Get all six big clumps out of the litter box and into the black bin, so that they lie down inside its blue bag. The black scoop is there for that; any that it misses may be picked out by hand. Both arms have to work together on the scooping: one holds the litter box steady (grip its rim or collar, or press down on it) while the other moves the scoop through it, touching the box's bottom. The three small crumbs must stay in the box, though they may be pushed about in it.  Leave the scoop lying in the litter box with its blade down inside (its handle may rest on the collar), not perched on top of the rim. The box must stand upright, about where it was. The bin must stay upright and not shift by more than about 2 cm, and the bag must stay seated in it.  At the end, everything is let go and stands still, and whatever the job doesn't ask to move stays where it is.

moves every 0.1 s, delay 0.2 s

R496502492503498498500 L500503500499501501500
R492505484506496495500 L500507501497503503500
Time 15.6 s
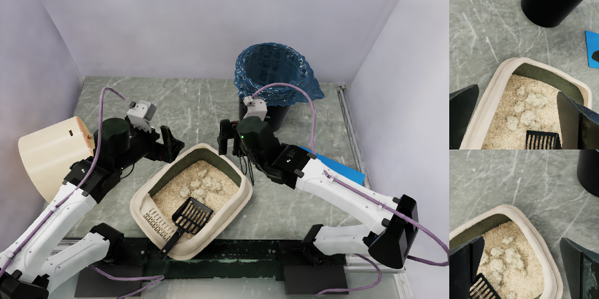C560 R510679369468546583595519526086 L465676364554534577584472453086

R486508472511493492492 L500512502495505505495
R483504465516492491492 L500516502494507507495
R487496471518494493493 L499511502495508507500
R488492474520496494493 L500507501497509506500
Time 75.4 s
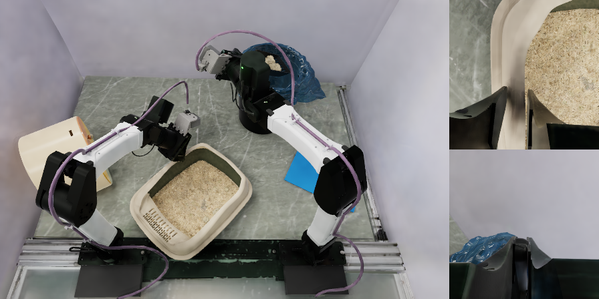C560 R509649425463507593545414525011 L469717372551583524566481427021

R522502516492503532490 L495508497
R524501515493502533490 L496508497
R527501514494501534490 L496508497
R529504514494501534490 L496508497
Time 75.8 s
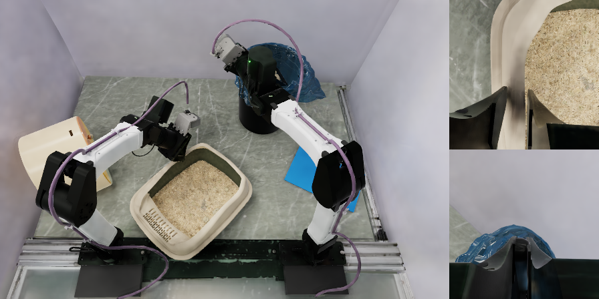C560 R516653430468509594563427528011 L469717372551583524566481427021

R530507513493500533490 L495508497
R530506512493499533490 L495508497
R528501511494498534490 L495508497
R526500511494497534490 L495508497
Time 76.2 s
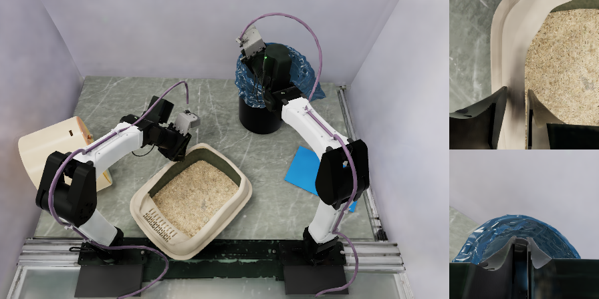C560 R528657436472508596583453529011 L469717372551583524566481427021

R524498509494497534490 L496508497
R522498508493497534490 L496508497
R521498508493497533490 L496508497
R522498509493496533490 L495508497
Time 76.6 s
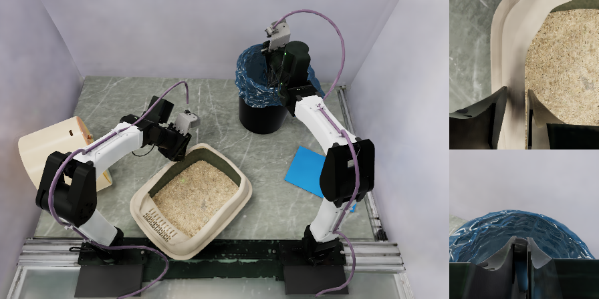C560 R538658439473507596594480528011 L469717372551583524566481427021

R523494509493497533490 L495508497
R522490508494497531490 L495508497
R514484506497497525490 L496508497
R510479504499497523490 L496508497
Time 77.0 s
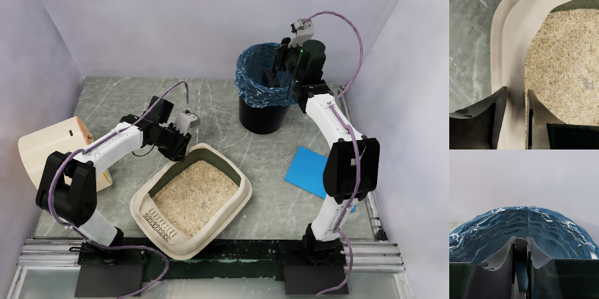C560 R548661442473508596596509526011 L469717372551583524566481427021

R509478503500497520490 L496508497
R508480503500497518490 L495508497
R509482503500497516490 L495508497
R509483504500498514490 L495508497
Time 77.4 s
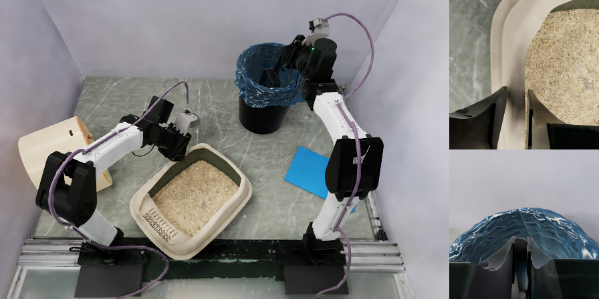C560 R552661444473507596593528524011 L469717372551583524566481427021

R510484503500498513490 L496508497
R509483503501498512490 L496508497
R509484502500498512490 L495508497
R507485502501498510490 L495508497
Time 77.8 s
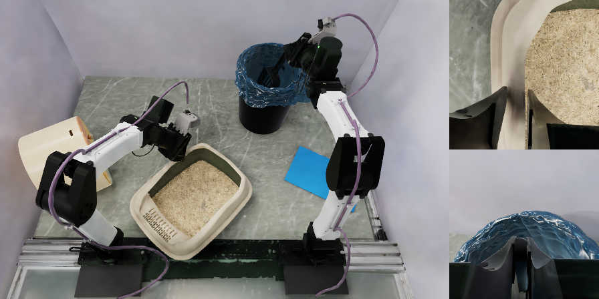C560 R555660445472507596589539523011 L469717372551583524566481427021

R504485501501498507490 L495508497
R502487500502498505490 L496508497
R501487500502498504490 L496508497
R502487500502498503490 L495508497
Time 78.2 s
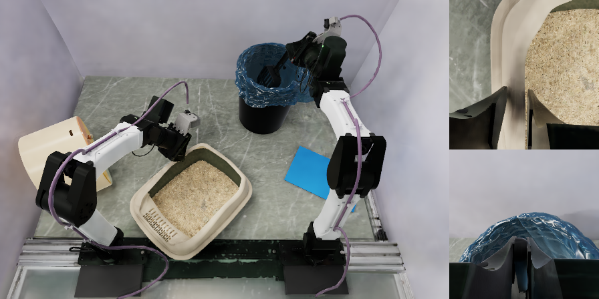C560 R557659445472506596586545522011 L469717372551583524566481427021

R502487500503498503490 L495508497
R501488500502498502490 L495508497
R502493500 L496508497
R501495500 L496508497
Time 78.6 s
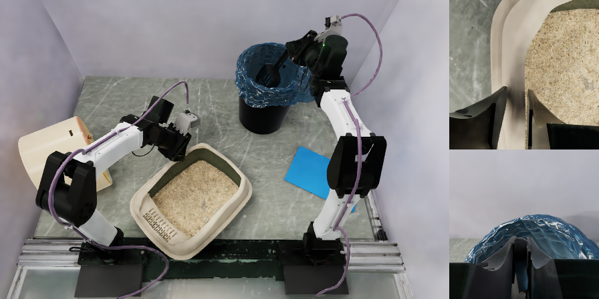C560 R557658445471505596585547523011 L469717372551583524566481427021

L495508497
L495508497
L495508497
L496508497
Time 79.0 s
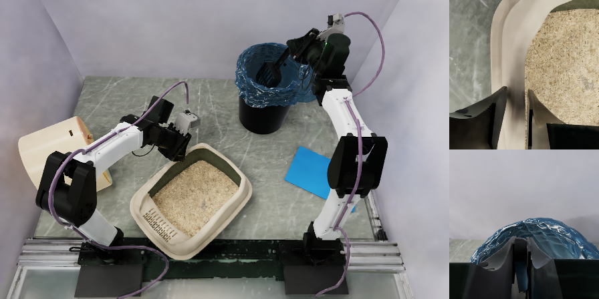C560 R557656445470504595584548525011 L469717372551583524566481427021

R493488496504500495490 L496508497
R486475492507499490490 L496508497
R483468489509499487490 L495508497
R477458484512498483490 L495508497
R473452479514498481490 L495508497
R476450477514499482490 L496508497
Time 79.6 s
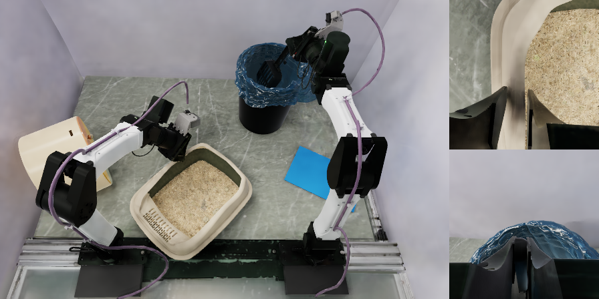C560 R555653445468503595586542528011 L469717372551583524566481427021

R477445474516500482490 L496508497
R478445473516500482490 L495508497
R479450473515501482490 L495508497
R477453472515500482490 L495508497
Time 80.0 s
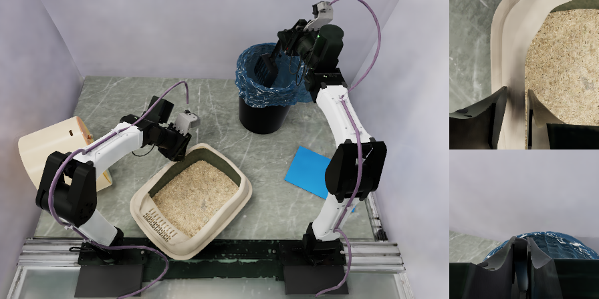C560 R546643441464498593590525536011 L469717372551583524566481427021

R477455471515501481490 L496508497
R478457471514501482490 L496508497
R478457468514501482490 L495508497
R478459465514501483490 L495508497
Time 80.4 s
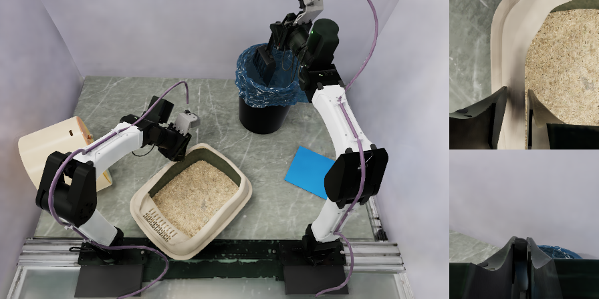C560 R537632435460492591591506541011 L469717372551583524566481427021

R478462464514501483490 L495508497
R477466461513501484490 L496508497
R477469459512501484490 L496508497
R476473458511502484490 L496508497
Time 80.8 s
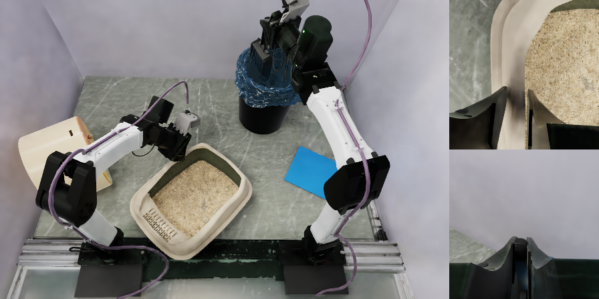C560 R528624428455488588589488544011 L469717372551583524566481427021

R486479467509503488490 L495508497
R487485467508503489490 L495508497
R488491466507503489490 L495508497
R482496461506502488490 L496508497
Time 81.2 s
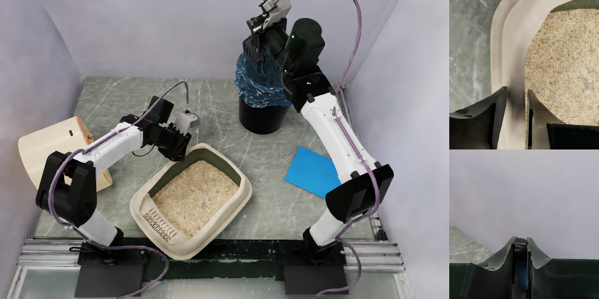C560 R518617418450486585585473545011 L469717372551583524566481427021

R485501467504502490490 L496508497
R486506468503502490490 L495508497
R487512469502504489490 L495508497
R482517464501503488490 L495508497
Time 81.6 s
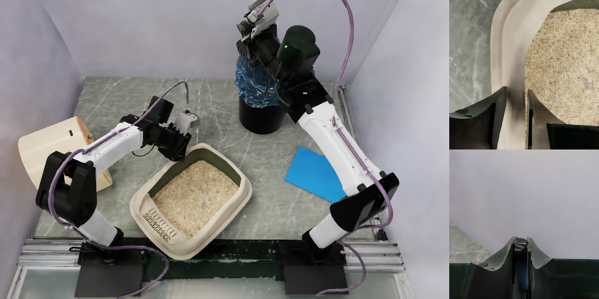C560 R511613408447483583582464545011 L469717372551583524566481427021

R485514469501503490490 L496508497
R488514470502503490490 L496508497
R491516470502504490490 L496508497
R486520465502503489490 L495508497
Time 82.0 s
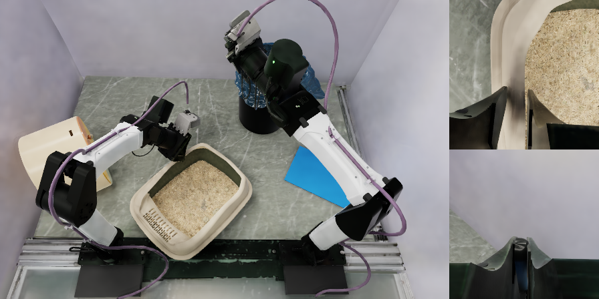C560 R503615398444486582578457546011 L469717372551583524566481427021

R489516471502502491490 L495508497
R490516471503502492490 L495508497
R492518472503503492490 L496508497
R487522466503502491490 L496508497
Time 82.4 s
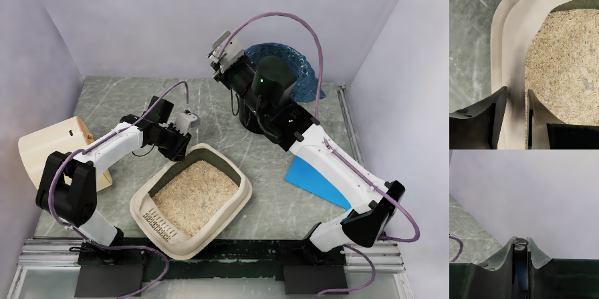C560 R497619390441489580573451547011 L469717372551583524566481427021

R490515471503502493490 L496508497
R492515473504503494490 L495508497
R494516473504504495490 L495508497
R490521467504503494490 L495508497
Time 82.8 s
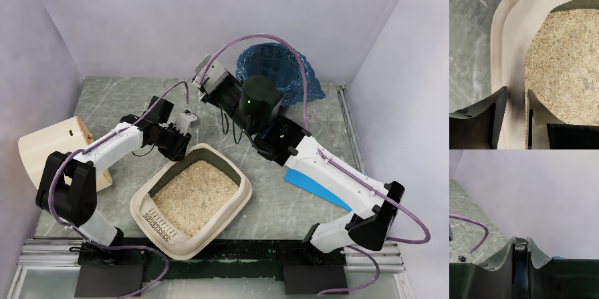C560 R490626380438494579568445549011 L469717372551583524566481427021

R493516473504502495490 L495508497
R494516474504502495490 L496508497
R496517475504503495490 L496508497
R492521468504502495490 L496508497
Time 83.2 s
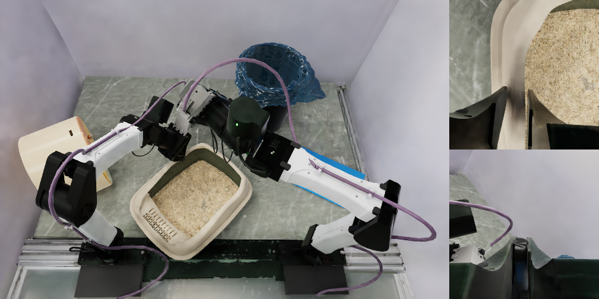C560 R484631372437496577564440549011 L469717372551583524566481427021

R494518473503502496490 L495508497
R495519475503502496490 L495508497
R495519476503503496490 L495508497
R491525470503502495490 L496508497
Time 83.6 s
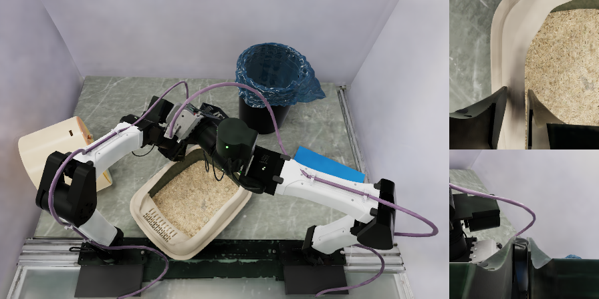C560 R478638363435498576559436549011 L469717372551583524566481427021

R492522475503502495490 L496508497
R491525477503502495490 L496508497
R489529478503502494490 L495508497
R485536472503501493490 L495508497
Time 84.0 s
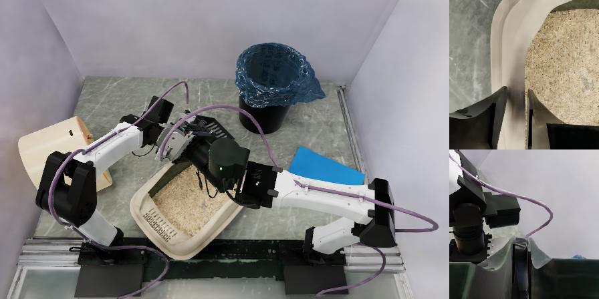C560 R474642354433498574557434549011 L469717372551583524566481427021

R488532476502501493490 L495508497
R488532477502501493490 L496508497
R489530477503502494490 L496508497
R486534473503501494490 L495508497
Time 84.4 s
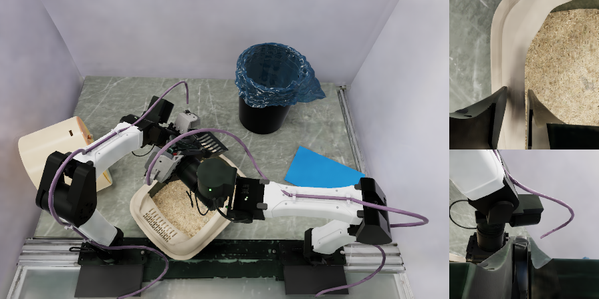C560 R468649346431500573552431550011 L469717372551583524566481427021

R489532477503501494490 L495508497
R489533478503501494490 L495508497
R490532478503501495490 L496508497
R487534473503500495490 L496508497
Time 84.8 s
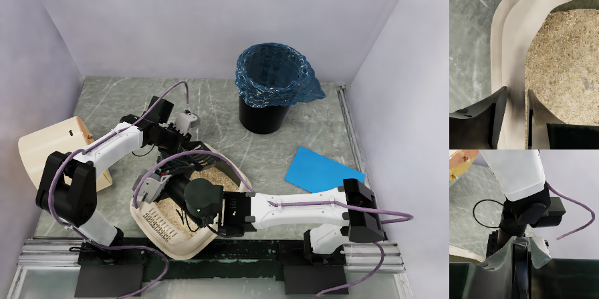C560 R462656339430501571549428550011 L469717372551583524566481427021

R490531477503500495490 L496508497
R491535479503500495490 L495508497
R493536481503501495490 L495508497
R490541478503501496490 L495508497
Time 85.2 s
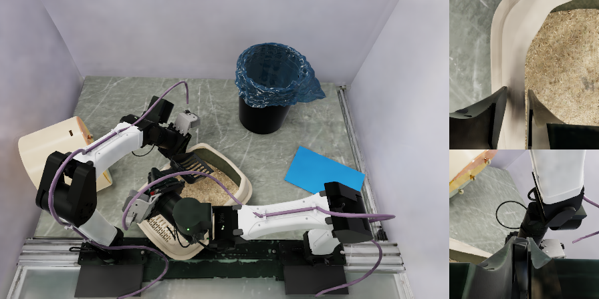C560 R456663331428502569545426550011 L469717372551583524566481427021

R494535482503501495490 L496508497
R497538485503502496490 L496508497
R500538489503503497490 L496508497
R498544487502503498490 L495508497
